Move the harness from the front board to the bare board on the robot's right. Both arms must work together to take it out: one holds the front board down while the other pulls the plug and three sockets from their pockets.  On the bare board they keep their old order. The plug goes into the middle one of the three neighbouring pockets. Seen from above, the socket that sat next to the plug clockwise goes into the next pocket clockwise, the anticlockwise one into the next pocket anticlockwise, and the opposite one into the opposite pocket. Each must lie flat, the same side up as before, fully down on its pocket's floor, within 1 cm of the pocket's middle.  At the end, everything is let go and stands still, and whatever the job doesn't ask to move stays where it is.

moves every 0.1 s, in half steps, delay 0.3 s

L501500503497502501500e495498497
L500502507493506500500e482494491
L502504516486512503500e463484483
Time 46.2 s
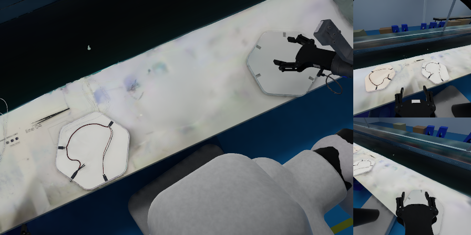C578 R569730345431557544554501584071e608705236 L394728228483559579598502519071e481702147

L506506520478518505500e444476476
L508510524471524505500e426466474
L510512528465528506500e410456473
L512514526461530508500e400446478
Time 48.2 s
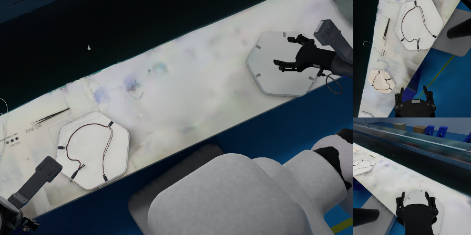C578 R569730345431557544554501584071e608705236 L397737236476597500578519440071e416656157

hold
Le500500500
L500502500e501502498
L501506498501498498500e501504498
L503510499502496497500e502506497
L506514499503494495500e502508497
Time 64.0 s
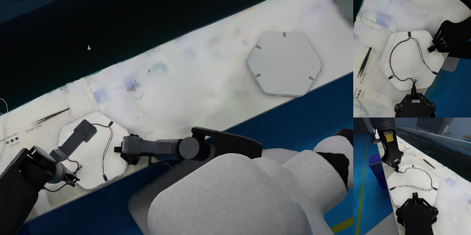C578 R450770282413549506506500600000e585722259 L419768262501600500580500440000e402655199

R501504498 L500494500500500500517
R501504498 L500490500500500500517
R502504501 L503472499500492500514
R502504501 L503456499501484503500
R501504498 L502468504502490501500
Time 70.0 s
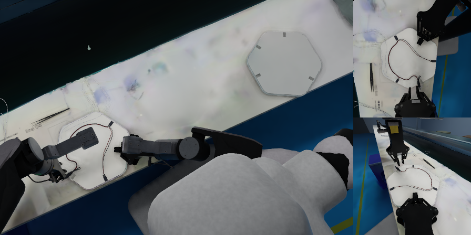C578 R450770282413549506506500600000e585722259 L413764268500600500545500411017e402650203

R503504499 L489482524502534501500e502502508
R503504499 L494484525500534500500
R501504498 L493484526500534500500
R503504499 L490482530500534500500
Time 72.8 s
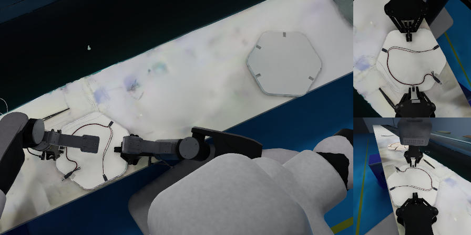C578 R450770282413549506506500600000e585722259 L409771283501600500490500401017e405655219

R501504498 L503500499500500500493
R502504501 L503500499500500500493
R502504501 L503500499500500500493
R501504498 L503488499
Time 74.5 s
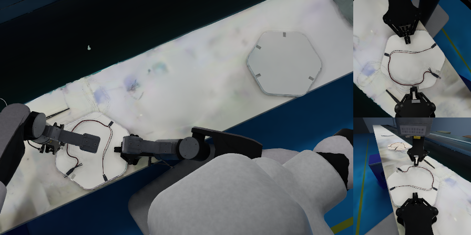C578 R450770282413549506506500600000e585722259 L411769287501600500477500403008e405654222

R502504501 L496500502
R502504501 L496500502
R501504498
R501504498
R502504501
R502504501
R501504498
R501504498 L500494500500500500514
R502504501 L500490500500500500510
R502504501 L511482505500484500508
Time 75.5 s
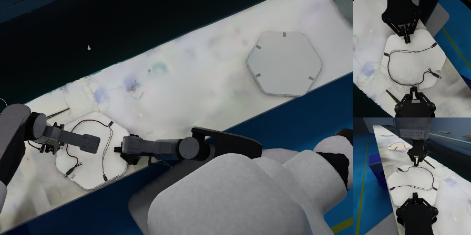C578 R450770282413549506506500600000e585722259 L410769287500600500477501403008e406654222

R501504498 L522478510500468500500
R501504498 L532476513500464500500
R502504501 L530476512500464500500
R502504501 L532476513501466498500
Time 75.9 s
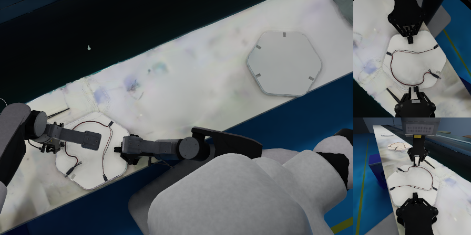C578 R450770282413549506506500600000e585722259 L412767288500600500485500401017e405653222

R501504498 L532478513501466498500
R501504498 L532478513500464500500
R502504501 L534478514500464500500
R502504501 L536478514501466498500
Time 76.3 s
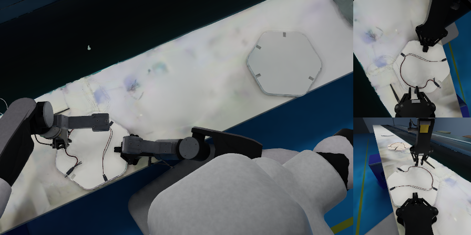C578 R450770282413549506506500600000e585722259 L418763290500600500515500401017e406653222

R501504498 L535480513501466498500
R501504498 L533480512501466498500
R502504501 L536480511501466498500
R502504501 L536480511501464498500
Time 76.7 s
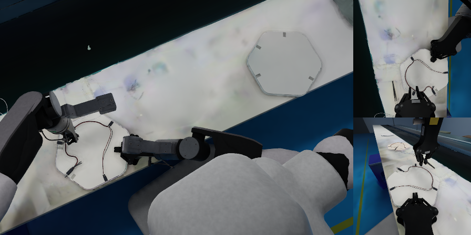C578 R450770282413549506506500600000e585722259 L423759293499600500538500408017e406653223

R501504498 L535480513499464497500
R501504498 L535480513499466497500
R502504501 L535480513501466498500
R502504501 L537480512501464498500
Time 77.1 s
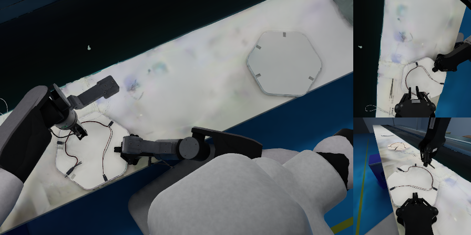C578 R450770282413549506506500600000e585722259 L429755295499600500562501421017e406656224

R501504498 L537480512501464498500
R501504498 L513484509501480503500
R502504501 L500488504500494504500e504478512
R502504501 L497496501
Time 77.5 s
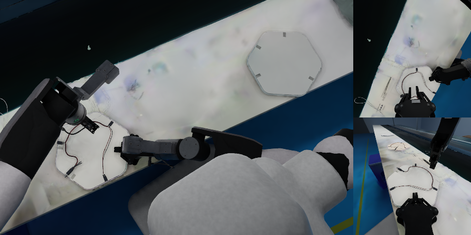C578 R450770282413549506506500600000e585722259 L436751297501600500580499440017e407658226

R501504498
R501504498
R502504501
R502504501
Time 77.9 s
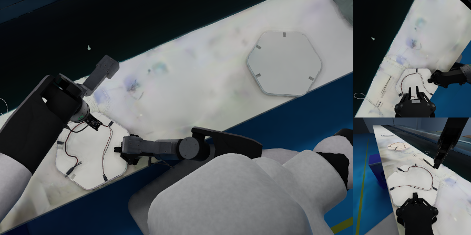C578 R450770282413549506506500600000e585722259 L437750298500600500583500445017e409654230

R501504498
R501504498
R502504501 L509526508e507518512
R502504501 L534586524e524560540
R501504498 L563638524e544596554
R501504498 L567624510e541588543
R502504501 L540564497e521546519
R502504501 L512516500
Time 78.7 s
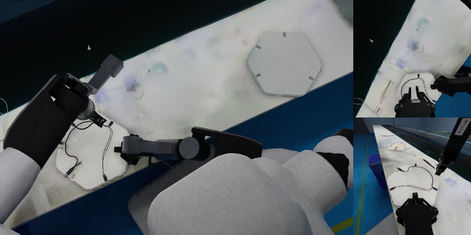C578 R450770282413549506506500600000e585722259 L440760302498600501583502445017e411659233

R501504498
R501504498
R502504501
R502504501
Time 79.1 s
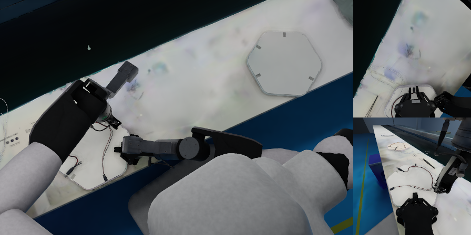C578 R450770282413549506506500600000e585722259 L446771302499600500583500445017e415669238

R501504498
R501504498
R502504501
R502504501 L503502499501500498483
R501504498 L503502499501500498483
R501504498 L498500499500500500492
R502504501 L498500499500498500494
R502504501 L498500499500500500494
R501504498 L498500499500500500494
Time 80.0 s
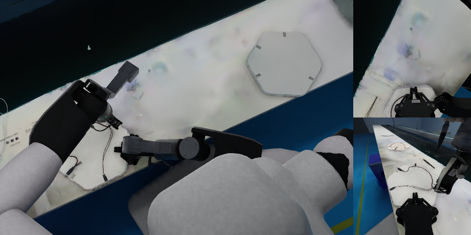C578 R450770282413549506506500600000e585722259 L447772302500600500583500445007e415669238

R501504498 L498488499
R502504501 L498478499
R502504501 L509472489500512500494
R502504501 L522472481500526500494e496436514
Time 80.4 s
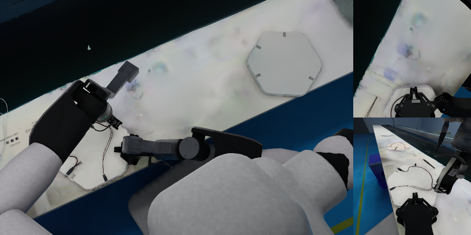C578 R450770282413549506506500600000e585722259 L447771302500600500583500445007e415667238

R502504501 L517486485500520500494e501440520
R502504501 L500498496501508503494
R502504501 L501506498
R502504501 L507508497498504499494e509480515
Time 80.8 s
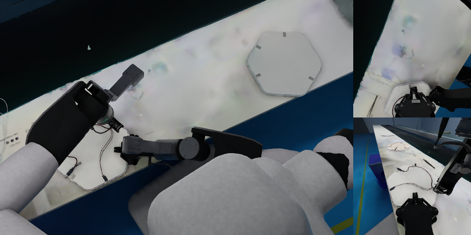C578 R450770282413549506506500600000e585722259 L449767300501600500578500437007e414662238

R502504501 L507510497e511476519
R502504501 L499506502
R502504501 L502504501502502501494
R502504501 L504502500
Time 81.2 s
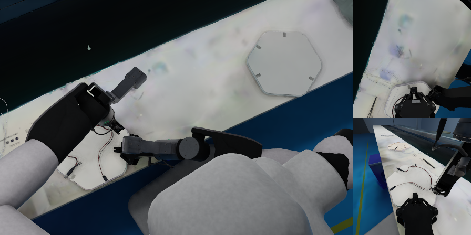C578 R450770282413549506506500600000e585722259 L449768299501600500576499435007e415658241

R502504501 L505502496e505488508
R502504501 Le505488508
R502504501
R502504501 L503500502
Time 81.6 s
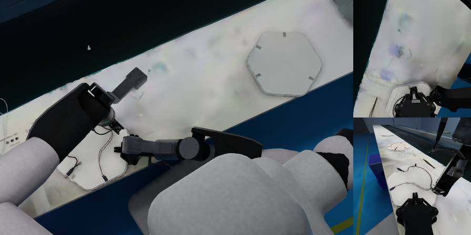C578 R450770282413549506506500600000e585722259 L449769299500600501575500434007e416657242

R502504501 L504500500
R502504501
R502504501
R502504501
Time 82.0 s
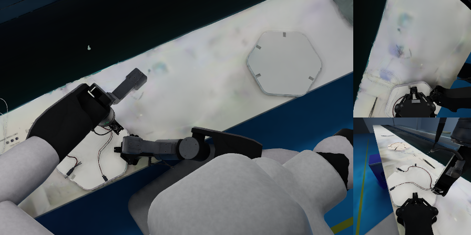C578 R450770282413549506506500600000e585722259 L449769299500600501575501434007e416656242

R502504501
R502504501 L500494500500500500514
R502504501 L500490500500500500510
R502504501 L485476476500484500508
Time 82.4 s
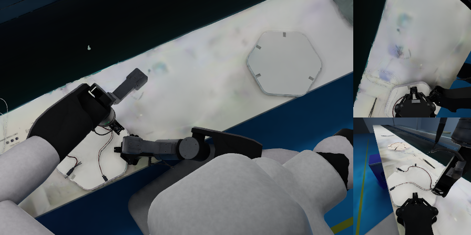C578 R450770282413549506506500600000e585722259 L449769299500600500575500434007e416655242

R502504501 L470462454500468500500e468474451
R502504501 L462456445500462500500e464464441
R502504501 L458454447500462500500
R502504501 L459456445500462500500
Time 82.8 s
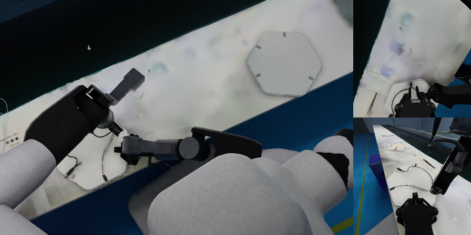C578 R450770282413549506506500600000e585722259 L448766296500600500580500440017e414654239

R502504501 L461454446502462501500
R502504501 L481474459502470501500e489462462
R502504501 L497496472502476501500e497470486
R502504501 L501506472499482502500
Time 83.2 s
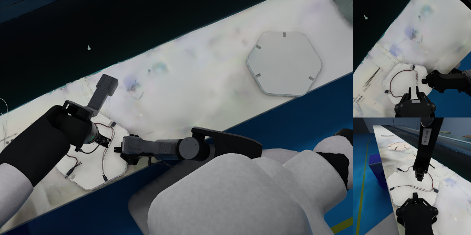C578 R450770282413549506506500600000e585722259 L439756283500600499595500468017e407648226

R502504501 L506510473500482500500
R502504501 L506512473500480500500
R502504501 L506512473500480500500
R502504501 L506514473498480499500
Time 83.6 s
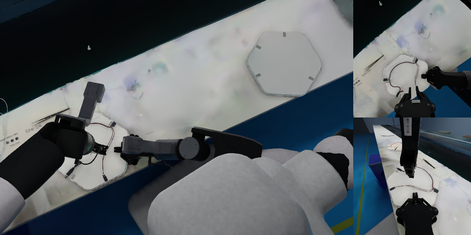C578 R450770282413549506506500600000e585722259 L440756278500600500598500482017e406645222

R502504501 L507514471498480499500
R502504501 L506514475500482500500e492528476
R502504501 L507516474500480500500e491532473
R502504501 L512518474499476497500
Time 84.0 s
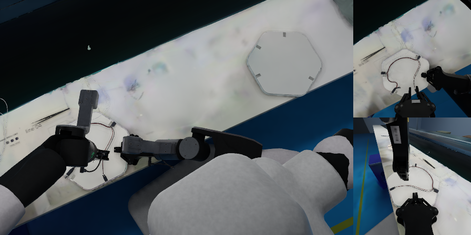C578 R450770282413549506506500600000e585722259 L441758274500600500600500497017e405646219

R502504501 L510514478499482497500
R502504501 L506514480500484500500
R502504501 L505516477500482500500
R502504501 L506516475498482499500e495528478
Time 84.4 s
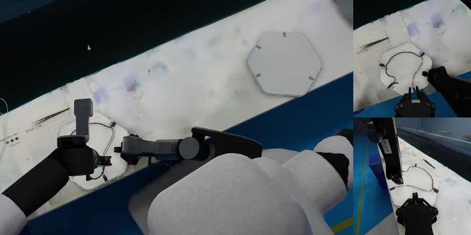C578 R450770282413549506506500600000e585722259 L442761269500600500599500512017e404650216

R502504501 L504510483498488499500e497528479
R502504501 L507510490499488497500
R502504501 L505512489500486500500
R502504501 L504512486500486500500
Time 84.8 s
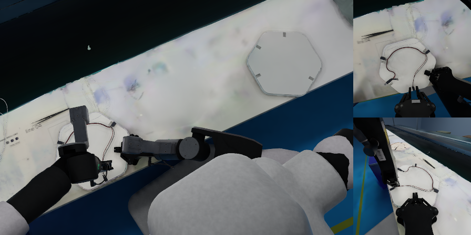C578 R450770282413549506506500600000e585722259 L442764266499600500597501523017e403653213

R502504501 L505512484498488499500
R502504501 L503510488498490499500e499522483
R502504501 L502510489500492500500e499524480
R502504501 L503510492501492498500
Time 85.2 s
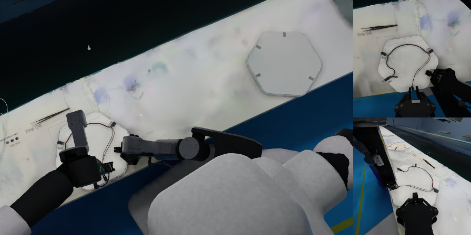C578 R450770282413549506506500600000e585722259 L443766264500600500594500533017e403657211

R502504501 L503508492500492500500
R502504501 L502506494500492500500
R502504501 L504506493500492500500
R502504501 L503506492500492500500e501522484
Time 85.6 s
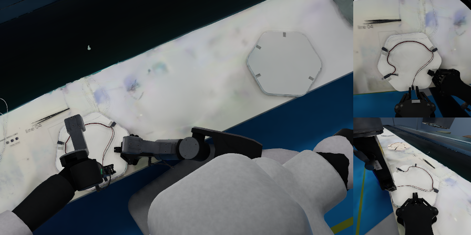C578 R450770282413549506506500600000e585722259 L443768262500600500593500538017e403659209

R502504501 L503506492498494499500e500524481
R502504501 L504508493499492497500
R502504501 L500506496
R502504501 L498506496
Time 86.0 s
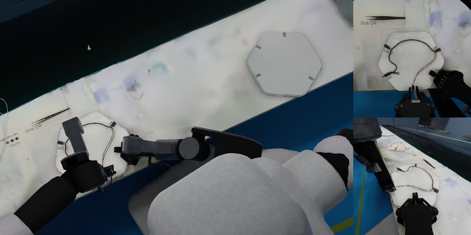C578 R450770282413549506506500600000e585722259 L444769261499600500591501542017e403661207

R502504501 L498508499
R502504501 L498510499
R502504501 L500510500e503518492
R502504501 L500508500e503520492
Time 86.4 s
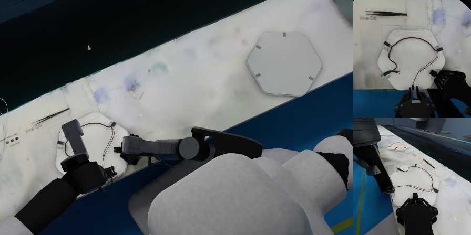C578 R450770282413549506506500600000e585722259 L444770260500600500589500545017e403664206

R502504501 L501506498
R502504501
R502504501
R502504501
